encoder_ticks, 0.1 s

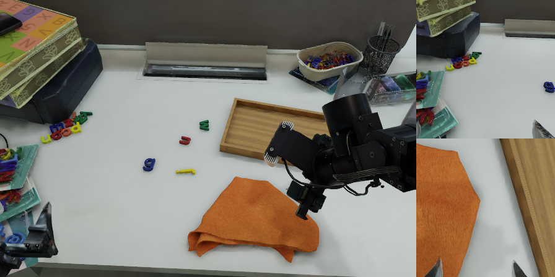R joints 19 85 57 -30 -7 -45, 345 -168 103, 45 27 -85, 83 -47 30, 52. L joints 1 3 0 -6 -2 0, 242 301 132, 98 1 -18, 2 -100 2, 88. Camera -28 -14 617, 67 2 -74, 4 -100 0
2261,3012,2701,1707,1971,1534,52,2054,2079,2048,1978,2020,2042,88

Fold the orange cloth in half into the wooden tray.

2294,3130,2845,1578,1995,1478,46,2054,2079,2048,1978,2020,2042,88
